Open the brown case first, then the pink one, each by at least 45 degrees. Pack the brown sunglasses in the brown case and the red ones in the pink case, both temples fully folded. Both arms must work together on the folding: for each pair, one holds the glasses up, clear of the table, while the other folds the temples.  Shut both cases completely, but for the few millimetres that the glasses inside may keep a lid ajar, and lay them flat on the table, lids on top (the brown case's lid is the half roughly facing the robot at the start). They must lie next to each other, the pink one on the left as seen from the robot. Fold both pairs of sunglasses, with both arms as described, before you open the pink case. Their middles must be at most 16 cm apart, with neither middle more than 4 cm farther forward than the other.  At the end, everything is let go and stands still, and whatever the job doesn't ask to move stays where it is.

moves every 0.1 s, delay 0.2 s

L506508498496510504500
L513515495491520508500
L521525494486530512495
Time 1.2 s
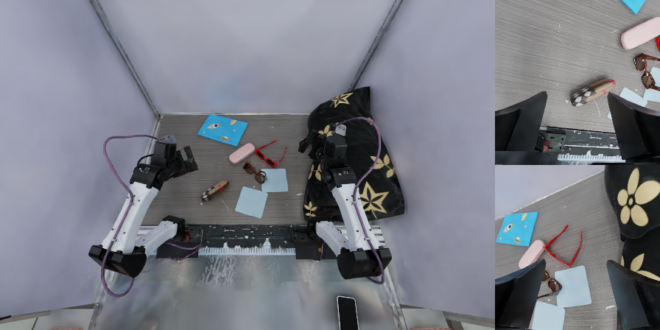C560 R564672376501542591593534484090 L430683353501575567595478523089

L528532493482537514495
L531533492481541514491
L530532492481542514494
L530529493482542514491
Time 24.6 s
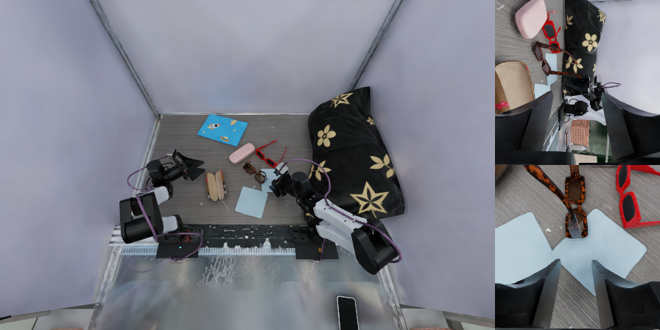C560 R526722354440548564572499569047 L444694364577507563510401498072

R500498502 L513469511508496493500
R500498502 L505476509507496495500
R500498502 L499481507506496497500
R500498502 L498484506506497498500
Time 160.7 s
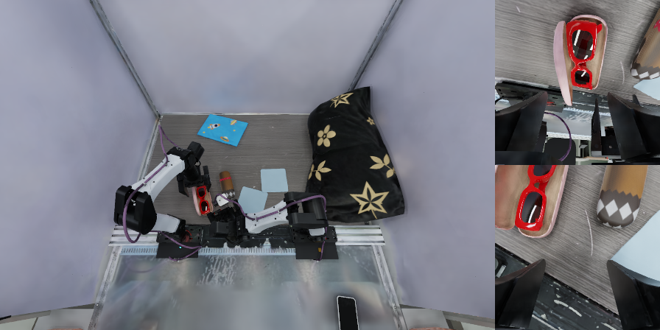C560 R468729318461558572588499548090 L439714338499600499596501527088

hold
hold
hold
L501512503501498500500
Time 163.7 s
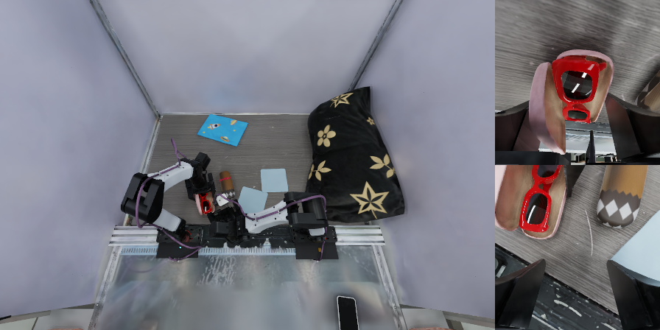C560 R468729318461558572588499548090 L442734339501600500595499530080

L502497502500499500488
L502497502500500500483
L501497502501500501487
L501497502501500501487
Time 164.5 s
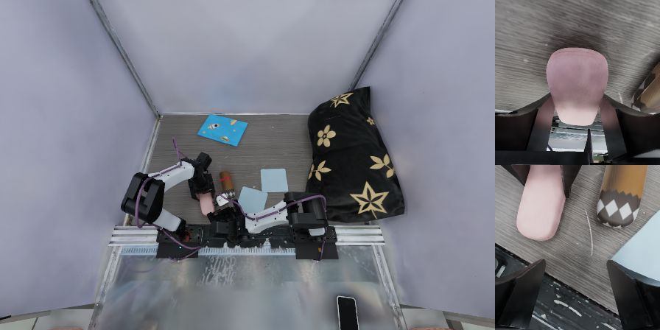C560 R468729318461558572588499548090 L444734339502600500595499530062

L499497503
L499497503
L499497503
L499498502
L499498501
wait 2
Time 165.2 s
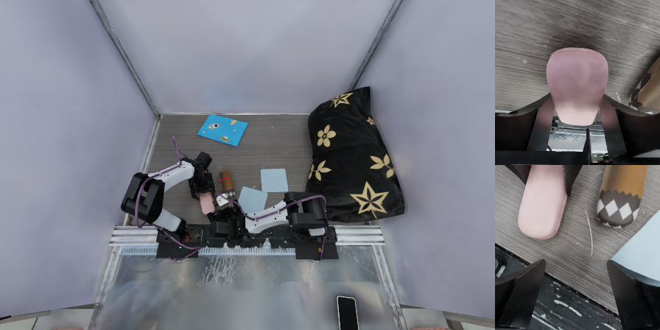C560 R468729318461558572588499548090 L444733339502600500595498530062

L497495508500503501490
L496491515500506501490
L494492535500507501490
L492497550499506501490
L491503551499504501490
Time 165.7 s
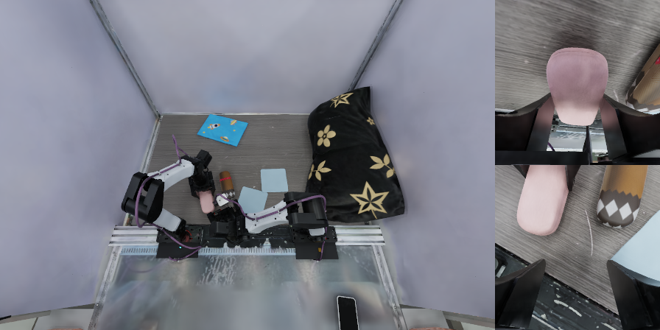C560 R468729318461558572588499548090 L444731342502600501596498528062

L493506547500504500490
L494511524500504500490
L496515509498503501490
L496514499498502501490
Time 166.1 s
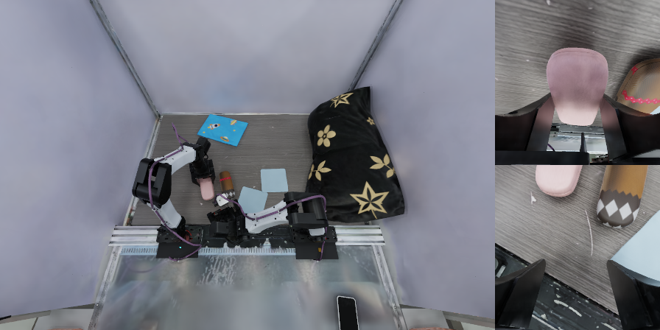C560 R468729318461558572588499548090 L443730357502600502597498526062

L497511498
L497509498
L497508498
L497508498
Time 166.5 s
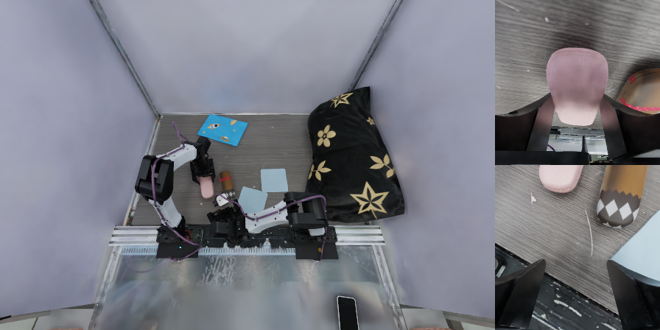C560 R468729318461558572588499548090 L442732360502600501597498524062

L497508497
L497508497
L497507497
L498504498
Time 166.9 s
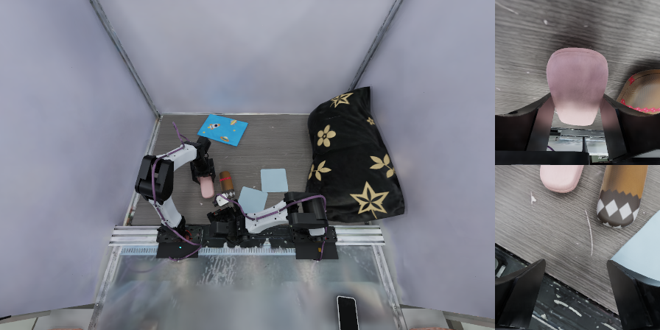C560 R468729318461558572588499548090 L442733360502600502597498523062

hold
hold
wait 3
R506490496500501499500 L498501494497500501520
R513480493501501497500 L496500488494500502520
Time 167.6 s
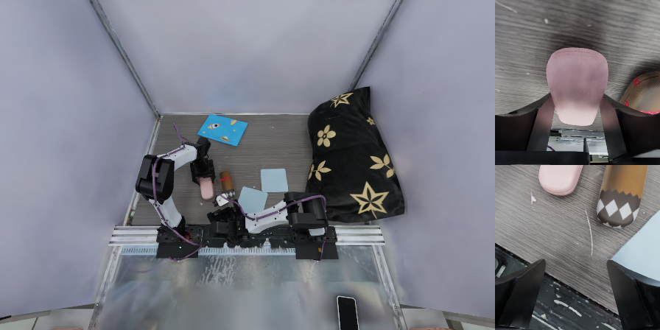C560 R468729318461558572588499548090 L442734359502600501597498523062

R510469489500501499500 L496485487494500502517
R503456487500500504500 L497469488495500501500
R497459488500500507500 L498458489
R497471492501501506500 L498452493501500499500
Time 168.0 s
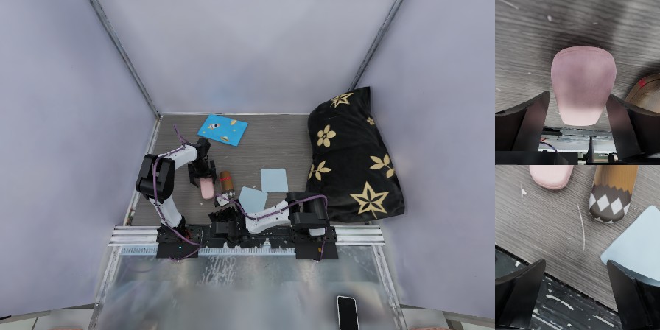C560 R471729318465560572588494548090 L441734358501600498597499524081

R500484497501501504500 L499452493503500499500
R501490498502501502500 L499457492
R500489498502501503500 L500467494
R500489498502501503500 L500472495502500499500
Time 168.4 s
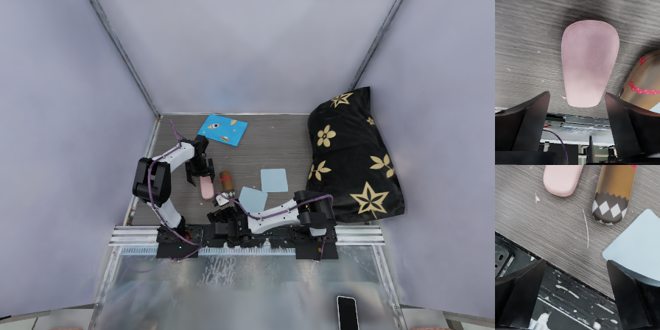C560 R470721316463560571587497548090 L440727356500600496597501524081

R499489498502501503500 L500474496503500499500
R498490500501501503500 L501473497504500499500
R498491501501501503500 L501472499505500498500
R498494501 L501473500505500498500
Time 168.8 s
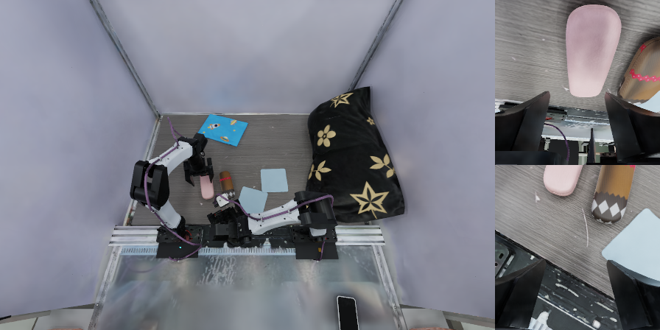C560 R471720315463559572588497548090 L440721354500600495597501524081

R499497501 L501474500505500498500
L501475500505500498500
L502477500504500498500
L502480501504500499500
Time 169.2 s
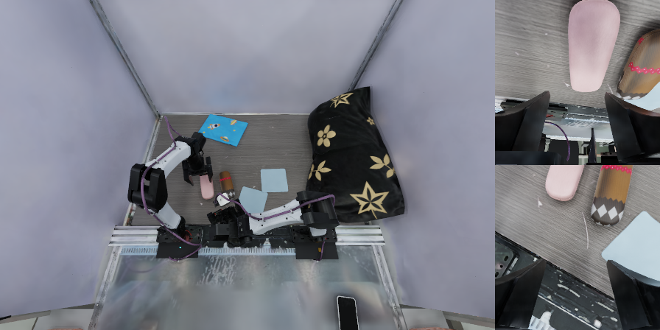C560 R470718315462557573588498547090 L439718353500600497597500524081

L503482501504500499500
L503483501504500499500
L503483501504500499500
L503483501504500499500
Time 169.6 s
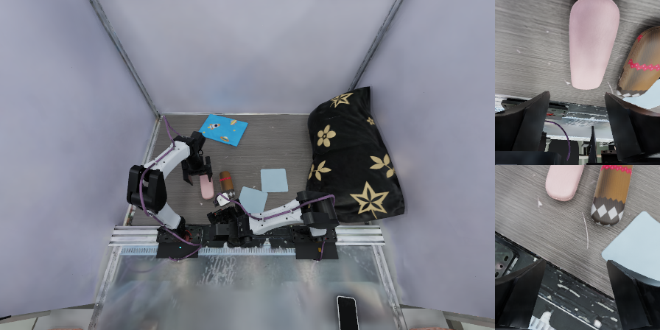C560 R470718315462557573588498547090 L439717353501600498597500524081

L503485502503500499500
L502491501
L501497499
L500502498
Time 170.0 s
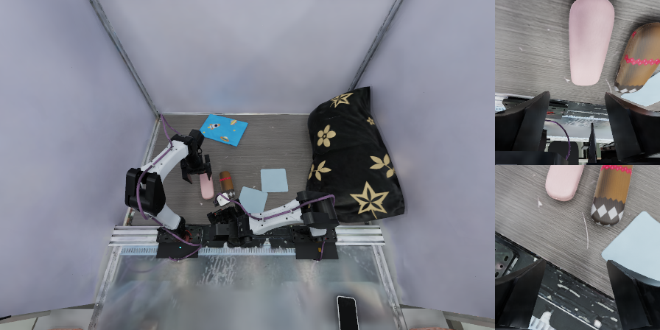C560 R470718315462557573588498547090 L439713354501600501597498524081

L500502499
L501502500
L501502500
L501502500
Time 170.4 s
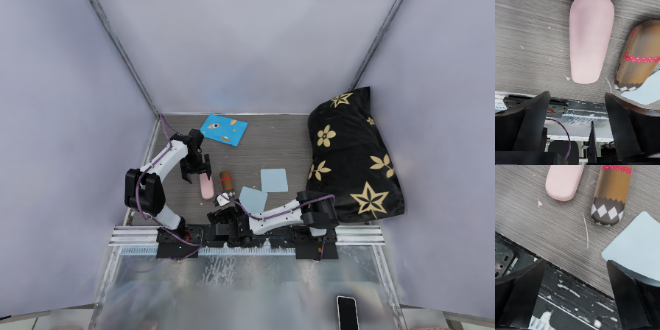C560 R470718315462557573588499547090 L439712353501600500597499524081

L501502500
L501502500
L501502500
L501502500
L500502500
L500502500
L500502500
hold
L500502500
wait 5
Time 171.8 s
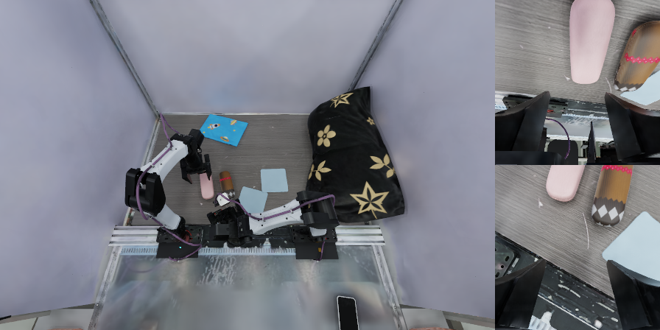C560 R470718315462557573588499547090 L439712353501600500597499524081

hold
hold
hold
hold
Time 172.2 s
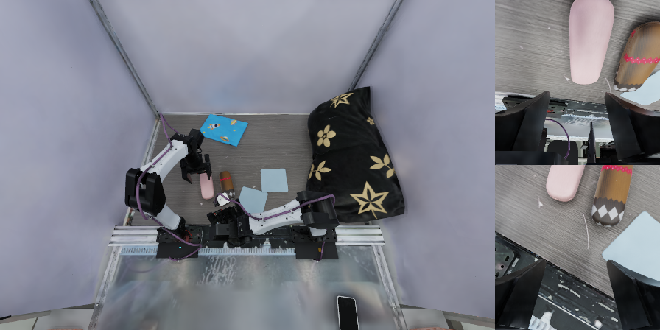C560 R470718315462557573588499547090 L439712353501600500597499524081

hold
hold
hold
hold
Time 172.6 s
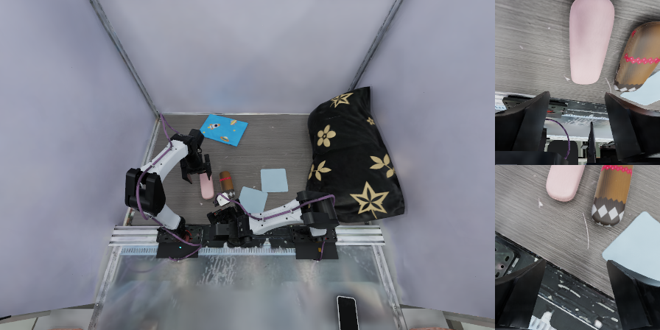C560 R470718315462557573588499547090 L439713353501600500597499524081

hold
hold
hold
hold
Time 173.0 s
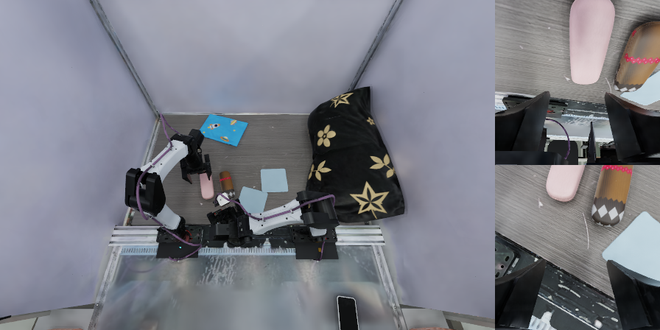C560 R470718315462557573588499547090 L439713353501600500597499524081

done
